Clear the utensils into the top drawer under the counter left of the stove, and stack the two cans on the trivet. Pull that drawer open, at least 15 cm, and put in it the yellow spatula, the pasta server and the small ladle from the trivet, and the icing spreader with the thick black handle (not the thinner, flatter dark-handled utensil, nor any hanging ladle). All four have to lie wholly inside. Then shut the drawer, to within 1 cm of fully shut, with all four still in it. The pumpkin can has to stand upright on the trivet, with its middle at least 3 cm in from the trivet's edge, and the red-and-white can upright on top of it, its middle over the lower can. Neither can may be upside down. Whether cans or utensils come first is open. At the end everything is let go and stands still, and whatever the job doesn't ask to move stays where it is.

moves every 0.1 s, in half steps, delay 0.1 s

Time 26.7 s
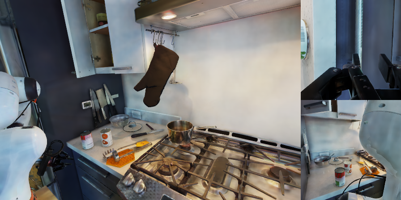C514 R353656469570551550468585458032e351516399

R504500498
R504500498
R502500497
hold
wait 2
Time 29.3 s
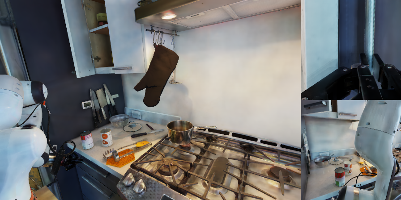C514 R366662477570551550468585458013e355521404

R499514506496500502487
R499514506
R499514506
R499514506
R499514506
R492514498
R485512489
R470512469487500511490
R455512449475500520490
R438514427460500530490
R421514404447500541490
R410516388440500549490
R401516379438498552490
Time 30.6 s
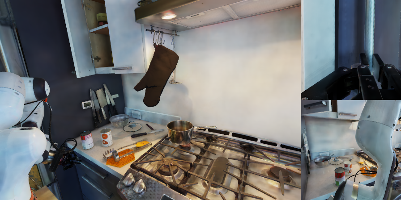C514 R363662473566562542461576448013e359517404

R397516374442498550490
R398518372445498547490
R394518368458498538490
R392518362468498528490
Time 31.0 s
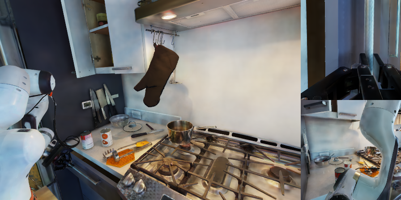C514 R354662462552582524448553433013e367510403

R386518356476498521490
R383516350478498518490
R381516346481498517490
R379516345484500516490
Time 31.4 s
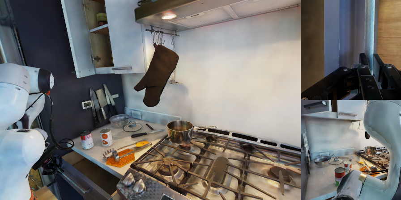C514 R344662448547587518446544428013e367507401

R382516347484502516490
R385516351485502514490
R394516363485502514490
R403516375486502513490
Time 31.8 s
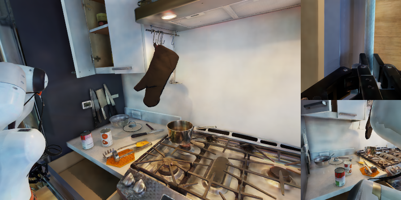C514 R331662432543589514445539426013e363505398

R421516397487502511490
R435516417488502509490
R455516442491502508490
R470516460492504507490
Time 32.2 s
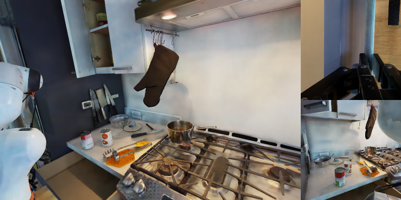C514 R321662420541591512444535425013e359504396

R477516471493504505490
R482516476493504505490
R482516476493504505490
R482516476493504505490
R482516476493504505490
R482516476493504505490
R482516476493504505514
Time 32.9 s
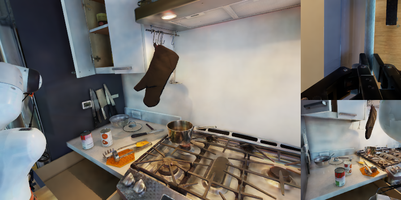C514 R320662419540591512444535425013e358504396

R482516476493504505511
R482516476493504505511
R489512480495504501500
R490508481495502501500
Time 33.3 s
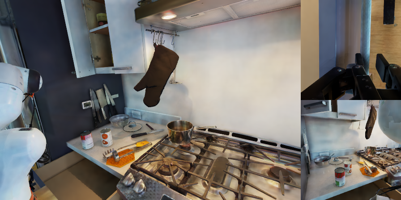C514 R319663418539592511443533425024e358505396

R490506481
R490506481
R490506481
R492506482
R492506482
R492506482
R480478479
R467450477
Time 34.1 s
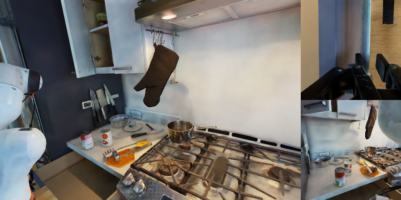C514 R319664418539592510443533425024e358505396

R471412483496504502500
R478376494499506502500
R539372525505522503500
R608382553508536502500
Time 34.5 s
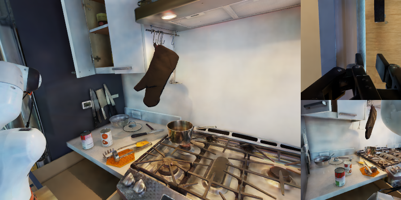C514 R313657416535593506438528427024e360501394

R664402571511548502500
R687418575509552505500
R687428572509554508500
R679430566511554509500
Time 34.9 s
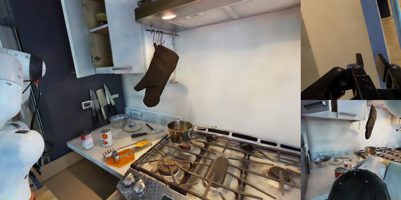C514 R330645428533594501421528446024e372491389

R672428562511554509500
R667428559511554509500
R667430554511554509500
R669432551511554509500
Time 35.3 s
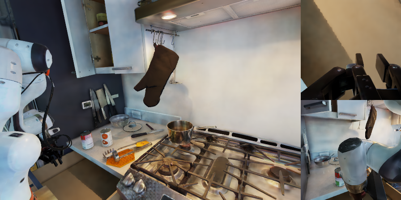C514 R354639441527596496407525473024e383485384

R671438543509554508508
R673444537509554508508
R672448530508554509505
R671452524508554509500
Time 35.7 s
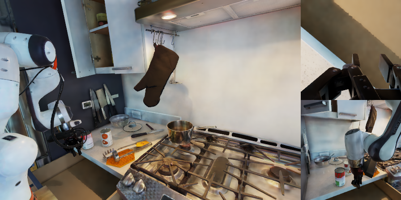C514 R380632451520598494402520503032e391482379

R673456521508554509500
R671460520508554509500
R671462520510554510500
R669464519510554510500
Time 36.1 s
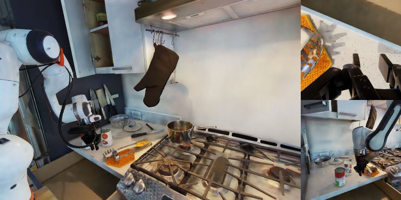C514 R406628456513599494407514533032e399481376

R668468520509554512500
R665470521507554511500
R662476524506554513500
R657482523505552512500
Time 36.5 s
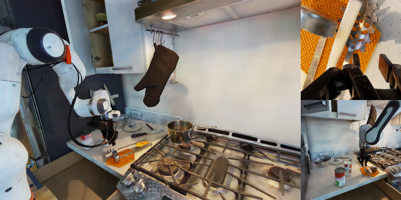C514 R433624460506600498420506560032e406482375

R626488517502542513500
R598490515500532512500
R551494508497518510500
R517494503496508507500
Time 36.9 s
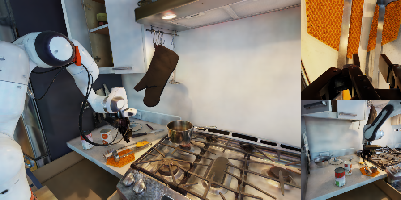C514 R454622463502600502436500577032e413485376

R497494498494502506500
R488492493494500506500
R489492491494498503500
R489490491494498503500
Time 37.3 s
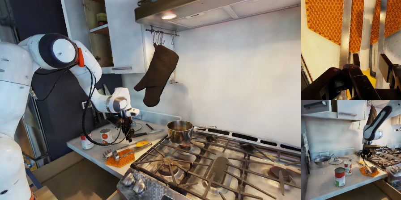C514 R456622464501600502438499579032e415486377

R490490494
R493492496
R496494495
R499494495
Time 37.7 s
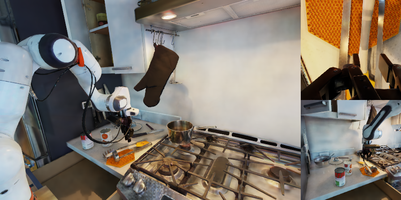C514 R455622464500600500438500578032e414486378

R500496496
R500496496
R500496496
R500496496
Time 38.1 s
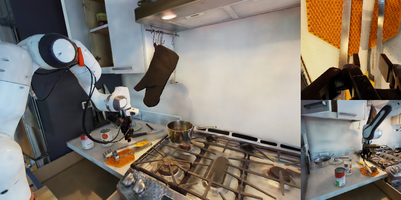C514 R454622464500600499437500578032e414486377

R500498496
R500500496
R500500496
R500502496
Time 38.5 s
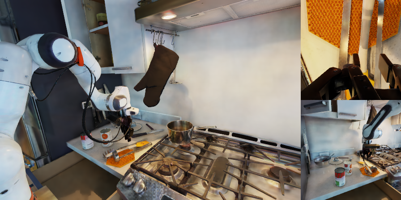C514 R455621464500600499437500578032e414486377

R500502496
R500502496
hold
hold
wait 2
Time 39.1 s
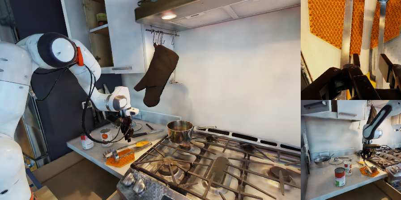C514 R455621463500600499437500578032e414486377

hold
R505518507
R508534514502502501500
R511548518
R514562524
R513568526
R515568527
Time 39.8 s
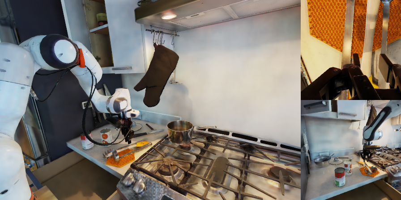C514 R455625462499600499438500578032e415487379

R515566530
R515562530
R515556530
R514550529
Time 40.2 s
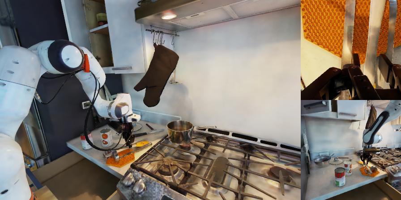C514 R455632463498600499438500579032e418490382

R513538526
R511528520
R511520520
R511516520
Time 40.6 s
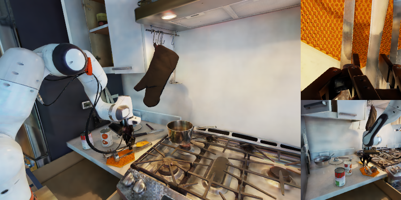C514 R456636463498600499438499579032e419492384

R511516520502500497468
R511516520502500497468
R511516520502500497472
R509516517502500497483
